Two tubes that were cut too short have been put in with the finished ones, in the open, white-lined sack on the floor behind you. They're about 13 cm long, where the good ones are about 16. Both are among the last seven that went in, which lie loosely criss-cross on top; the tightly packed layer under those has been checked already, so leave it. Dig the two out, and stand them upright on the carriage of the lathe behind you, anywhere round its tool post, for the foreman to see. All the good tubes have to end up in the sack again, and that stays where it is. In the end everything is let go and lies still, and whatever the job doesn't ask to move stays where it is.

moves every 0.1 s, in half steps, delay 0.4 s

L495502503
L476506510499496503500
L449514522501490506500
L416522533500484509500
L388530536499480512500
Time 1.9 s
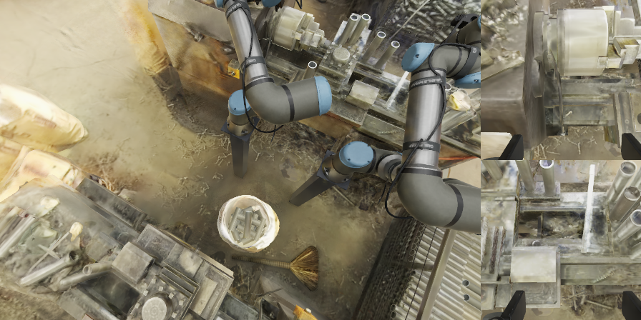C570 R680672412522589540588499453087 L528672491521589540589499454087

L358536536497478515500
L332542529496474518500
L308548517495470521500
L289552497493466522500
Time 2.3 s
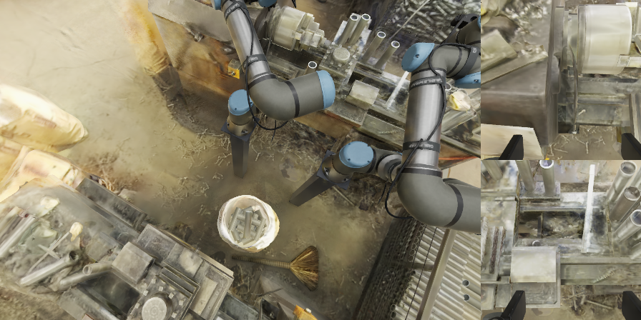C570 R680672412522589540588499453087 L518675496515590541592503460087

L273556472491462523500
L261558444489460522500
L258562412484458522500
L261564379481456519500
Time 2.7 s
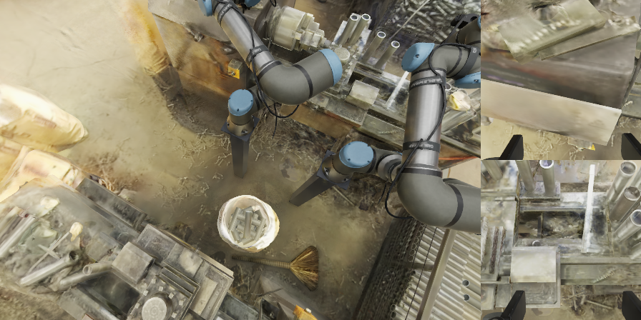C570 R680672412522589540588499453087 L481684500494592539597515479087

L270564345477454517500
L287564313474454516500
L313562284472454512500
L344562261472454510500
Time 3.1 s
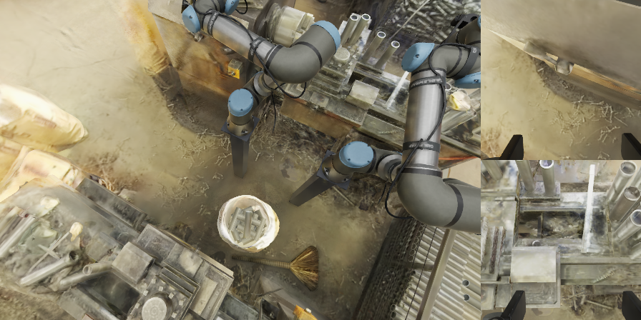C570 R680672412522589540588499453087 L437695486472592526596528503087

L376558245471452506500
L411558235471452501500
L446554233472454499500
L480552237473456496500
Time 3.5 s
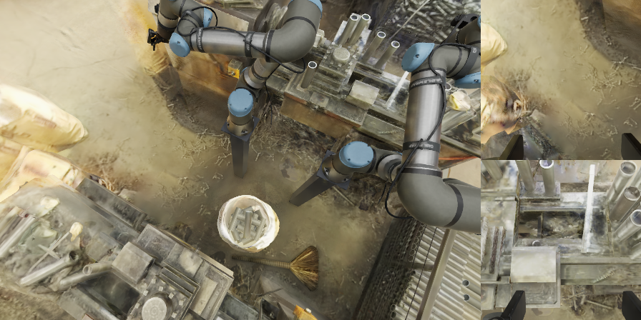C570 R680672412522589540588499453087 L400706448460592500589538525087

L510546247474456493500
L537542264477458490500
L559538284478462489500
L572534309483464489500
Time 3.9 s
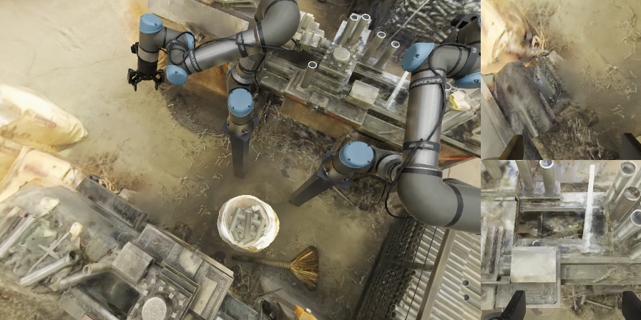C570 R680672412522589540588499453087 L388716398464589472578545543087

L580530334485468488500
L581526361487470489500
L577522388490476489500
L566516414494480492500
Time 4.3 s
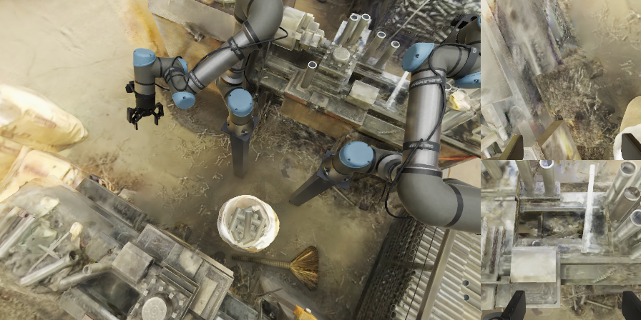C570 R680672412522589540588499453087 L395723362478586454570547554087

L550512440495486494500
L531508464495492496500
L513504486
L503502496
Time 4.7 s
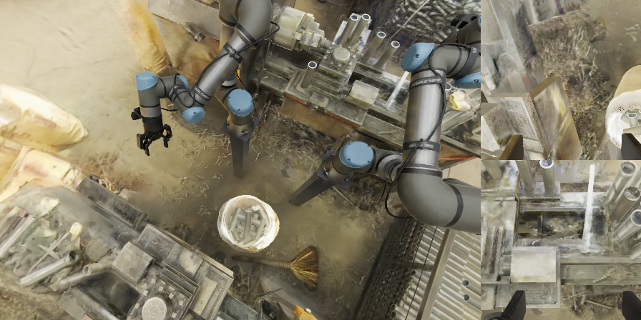C570 R680672412522589540588499453087 L409727337493583445562547562087

hold
hold
hold
hold
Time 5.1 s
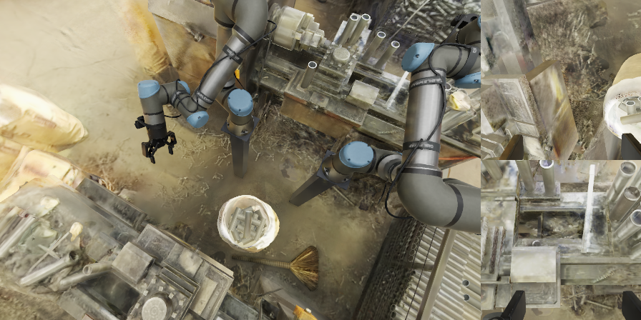C570 R680672412522589540588499453087 L415728330497582442560547564087

L501502497
L503508489503502496500
L506518477503504494500
L509528461505506488500
L513536451506508486500
L518546439507510483500
L525556431509512482500
L533564420510514481500
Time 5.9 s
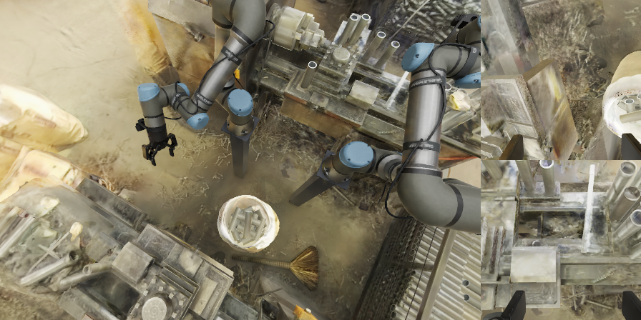C570 R680672412522589540588499453087 L416731327499583444563544564087

L541572415514518479500
L550580411513520477500
L561588409515520476500
L572596408516520478500
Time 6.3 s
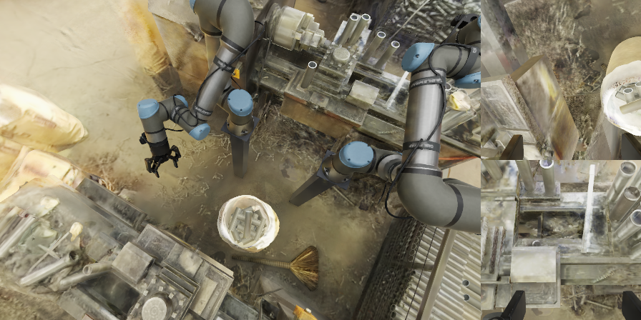C570 R680672412522589540588499453087 L419740316505585448571534561087

L582602410519522481500
L592606416519524481500
L600610423520526483500
L606612431521526484500
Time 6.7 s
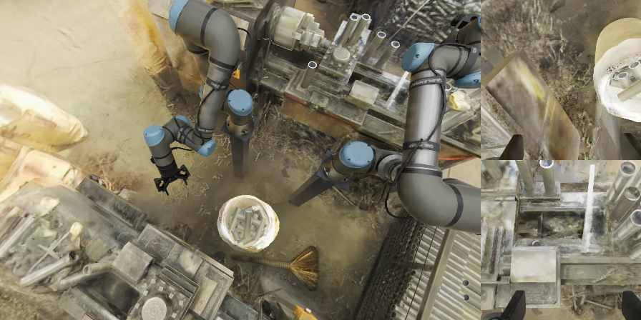C570 R680672412522589540588499453087 L431757298512589456583515553087

L613616439520526487500
L616616451519526488500
L617616464518526491500
L617614473519526493500
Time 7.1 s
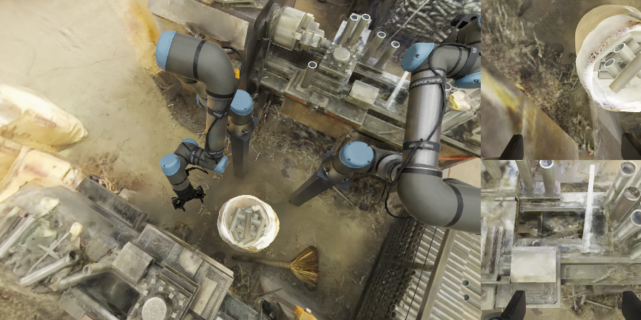C570 R680672412522589540588499453087 L446775285516592464591501542087

L613610484518526495500
L609606493516524496500
L603600503514524497500
L594594507512522498500
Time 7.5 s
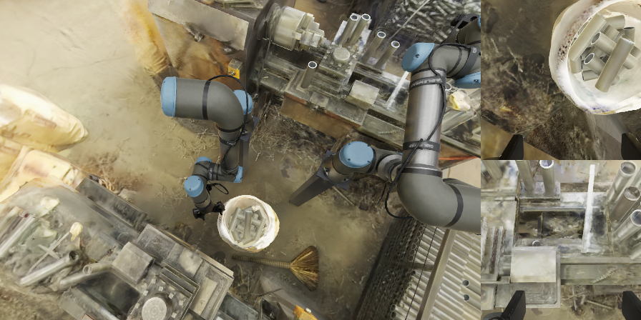C570 R680672412522589540588499453087 L470799276517595474597489523087

L584586515511520499500
L575576517509518500500
L564566519507516501500
L552556518505514502500
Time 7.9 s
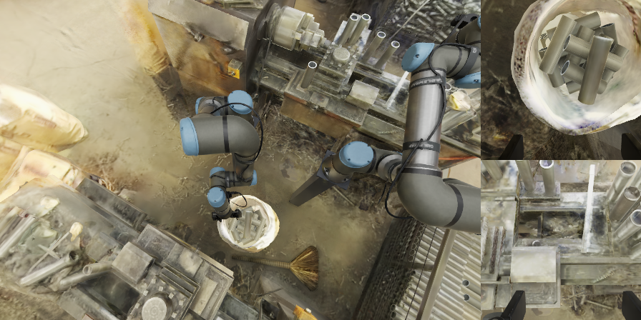C570 R680672412522589540588499453087 L488816276516597480599486509087

L540544515505510502500
L530532514503508501500
L517518507
L508508503
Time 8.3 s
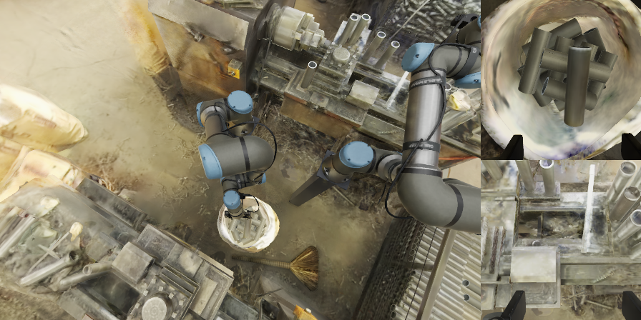C570 R680672412522589540588499453087 L501829279514598484599485496087

hold
hold
hold
hold
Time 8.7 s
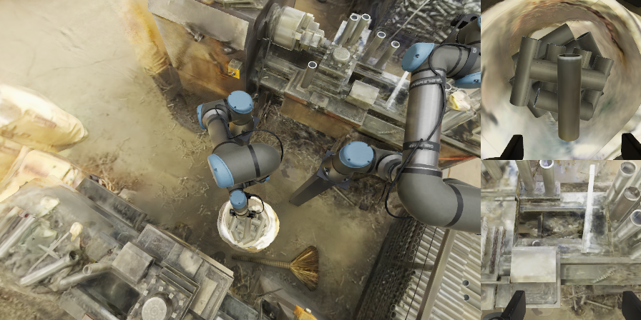C570 R680672412522589540588499453087 L506835281513598484599486492087

L508534489
L521608471
L532676461
L525668474
L511590492
L502524499
hold
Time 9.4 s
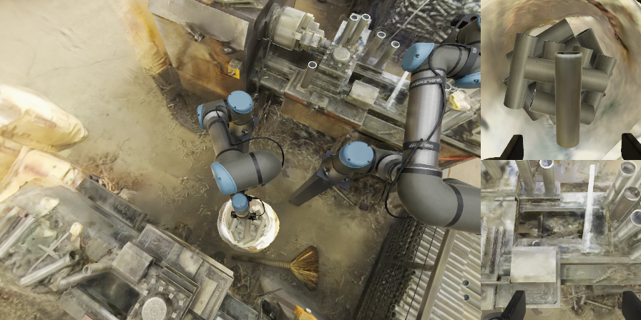C570 R680672412522589540588499453087 L509851277513598484599486492087

hold
hold
L503510496500502500468
L504522495502502499468
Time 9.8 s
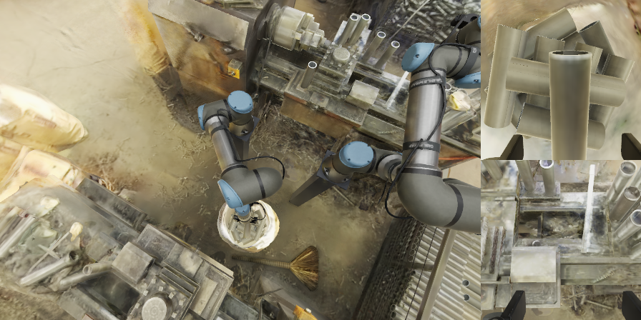C570 R680672412522589540588499453087 L511863276513598485599486492087

L506532495502502499468
L504524498502500499484
L504524498
L504526498
L504534495
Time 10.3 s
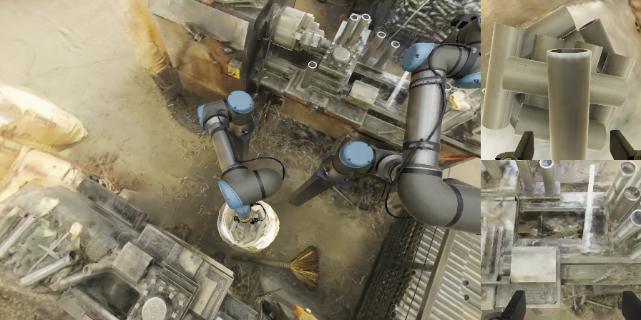C570 R680672412522589540588499453087 L511865275513598485599486491064

L504532495
L504526498
L503516501
L501510502
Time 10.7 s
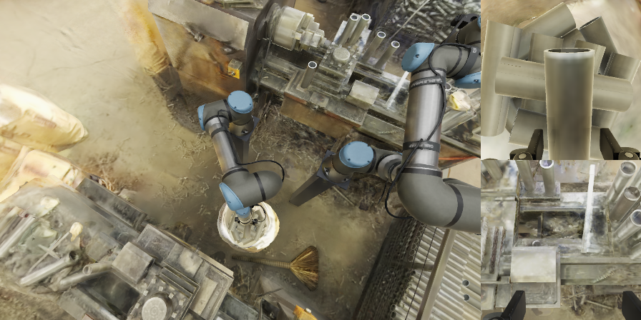C570 R680672412522589540588499453087 L512870274513598485599486491055

L502504499
L501502502
L500498500500500500460
L500498500500500500460
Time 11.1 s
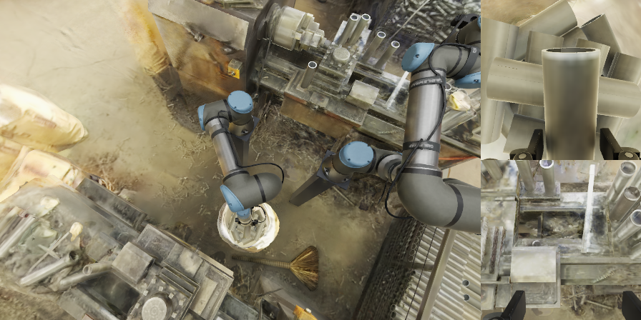C570 R680672412522589540588499453087 L512874274513598485599486491055

L500498500500500500460
L500500500500500500460
L500500500500500500460
L500500500500500500460
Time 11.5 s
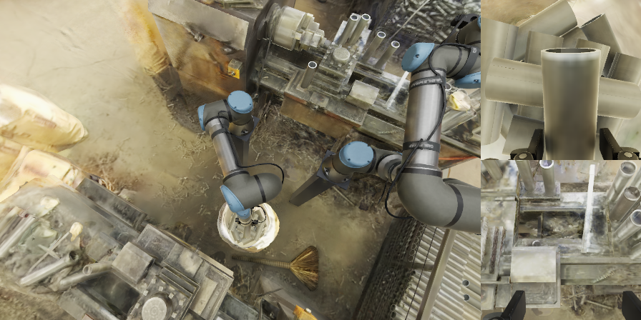C570 R680672412522589540588499453087 L512874274513598485599486491049

hold
hold
hold
hold
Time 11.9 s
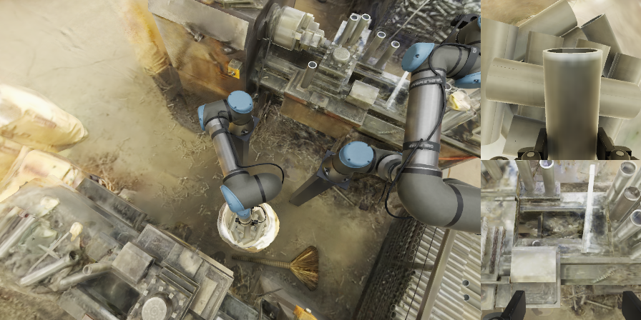C570 R680672412522589540588499453087 L512874274513598485599486491045

L501492502
L503486505
L508486511500484500490
L512494514498468501490
L514498518500456500490
L514498518500456500490
L513498520500456500490
L512498519499456498490
L513498520500456500490
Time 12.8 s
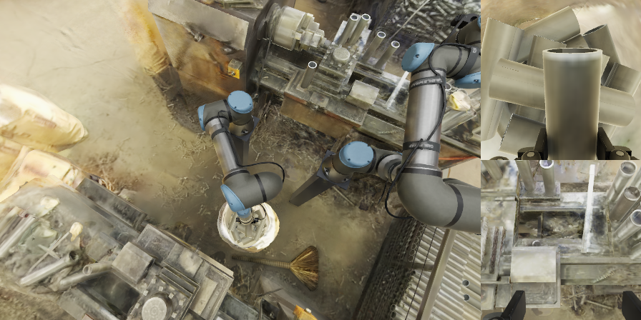C570 R680672412522589540588499453087 L514872276514598487599486507045

L512498519500456500490
L512498519500456500490
L514498518499456498490
L513498520500456500490
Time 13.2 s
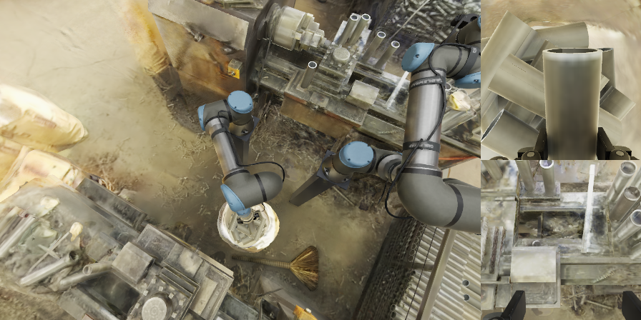C570 R680672412522589540588499453087 L516872280517598492594486531045

L513498520500456500490
L515498519500456500490
L514498518499456498490
L515506519500464500490
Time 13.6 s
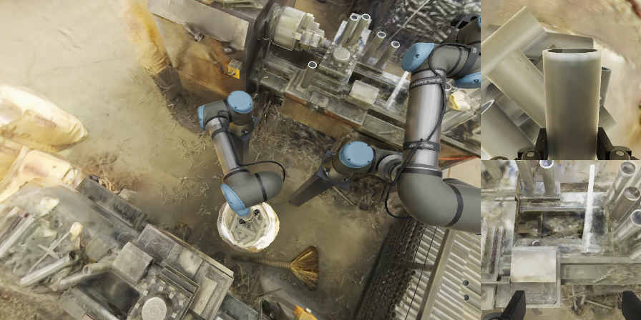C570 R680672412522589540588499453087 L518872283519598497582486556045

L515514519500474500490
L516520521500482500490
L514520522500482500490
L512516519500486500490
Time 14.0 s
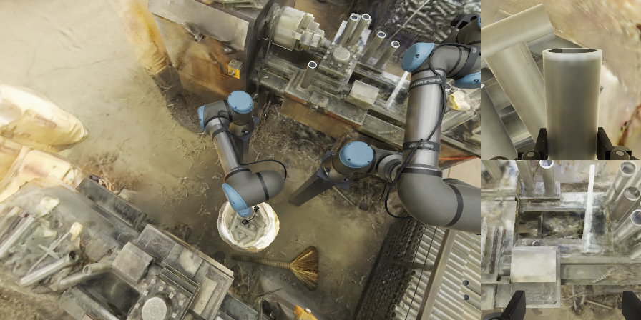C570 R680672412522589540588499453087 L520872287519598503561486578045

L512518510500492500490
L511520503
L511522503
L509518504
